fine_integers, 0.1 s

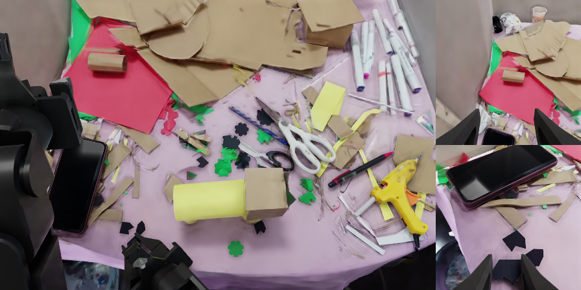R 368 159 18, 63 64 -45, 71 -70 1, 25. L 533 240 254, 86 8 -50, 10 -100 0, 49. Camera 288 38 657, 38 -3 -92, -1 -100 3
36830,15927,1767,-21899,-9233,-13566,2511,53265,23951,25392,-26718,-1297,-15526,4922

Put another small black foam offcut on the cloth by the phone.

36911,16029,1977,-21854,-9245,-13591,2282,53263,23963,25410,-26716,-1298,-15529,4996
